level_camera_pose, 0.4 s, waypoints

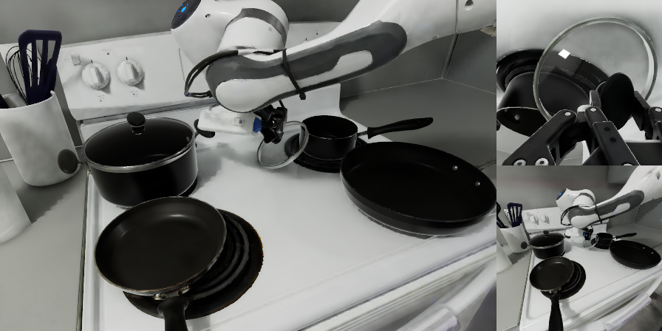R 50 324 663, 43 81 40, -81 15 57, 35. Camera 398, -1 53 85, 100 2 0
R512581416543581540419515557035

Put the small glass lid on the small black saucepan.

R512581415543581540419515557000
